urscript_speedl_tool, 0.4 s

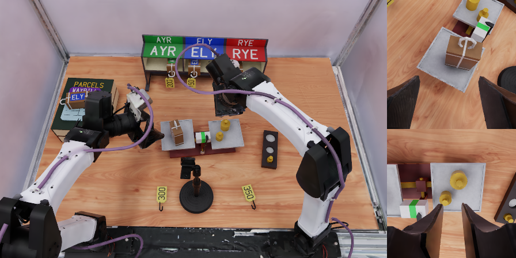R 96 786 520, -5 87 48, 99 0 10, 25. L -120 780 467, 79 41 46, 54 -8 -84, 74. Camera 965, 0 86 50, 100 0 0

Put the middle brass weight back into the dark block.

speedl(in_tool([-0.075, -0.037, 0.025, 0.02, 0.01, -0.03]), a=5) # right
rq_move(181) # right
speedl(in_tool([0.000, 0.000, 0.000, 0.00, 0.00, 0.00]), a=5) # left
rq_move(49) # left
